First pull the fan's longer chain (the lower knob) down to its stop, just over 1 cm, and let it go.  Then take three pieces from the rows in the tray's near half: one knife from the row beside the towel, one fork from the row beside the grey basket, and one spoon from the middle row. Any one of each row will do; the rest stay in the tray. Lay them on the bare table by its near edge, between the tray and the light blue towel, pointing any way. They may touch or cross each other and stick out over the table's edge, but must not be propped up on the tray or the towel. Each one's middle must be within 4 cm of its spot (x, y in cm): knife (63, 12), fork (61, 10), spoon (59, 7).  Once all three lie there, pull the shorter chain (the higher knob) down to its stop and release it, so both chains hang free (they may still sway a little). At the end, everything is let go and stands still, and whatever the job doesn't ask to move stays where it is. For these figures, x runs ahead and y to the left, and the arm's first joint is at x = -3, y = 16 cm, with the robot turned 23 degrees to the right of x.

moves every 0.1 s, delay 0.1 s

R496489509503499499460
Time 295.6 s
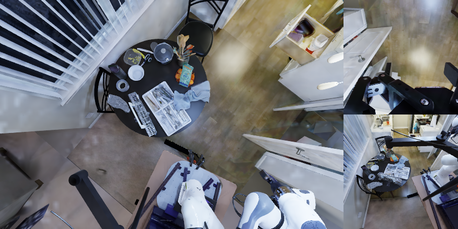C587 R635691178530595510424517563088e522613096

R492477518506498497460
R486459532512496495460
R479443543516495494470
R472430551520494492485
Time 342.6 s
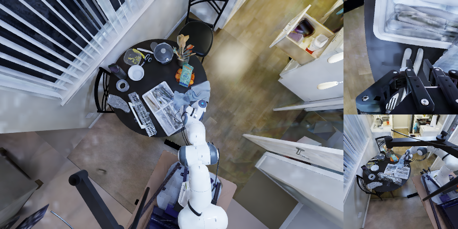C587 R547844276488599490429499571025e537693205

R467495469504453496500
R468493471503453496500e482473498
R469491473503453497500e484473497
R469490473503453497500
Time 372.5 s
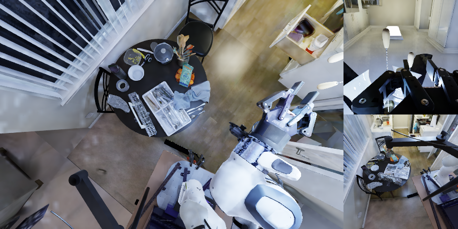C587 R584582272559490580419501559036e529608112

R500500497
hold
hold
R502500501
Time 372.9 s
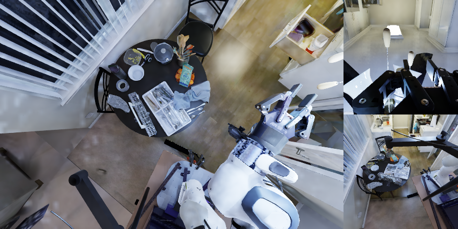C587 R583582270559490580420500560036e528608111

R502500502
R502500502
R501500502
hold
R500500502
R500500502
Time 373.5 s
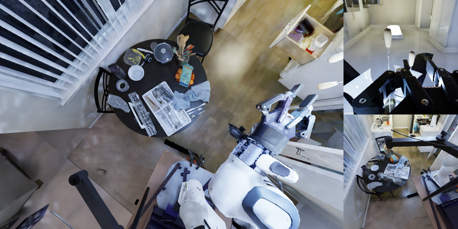C587 R584582270559490580420500560036e528608111

R500500502
R499500502
R499500502
R500500502
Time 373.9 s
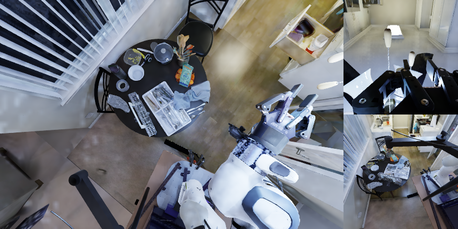C587 R584582270559490580420500560036e528608111

hold
hold
hold
hold
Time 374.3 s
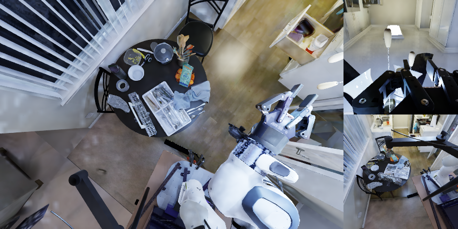C587 R584582270559490580420500560036e528608111

hold
hold
hold
hold
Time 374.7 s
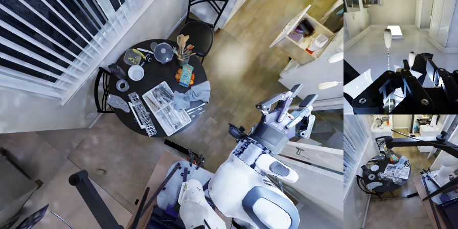C587 R584582270559490580420500560036e528608111

done
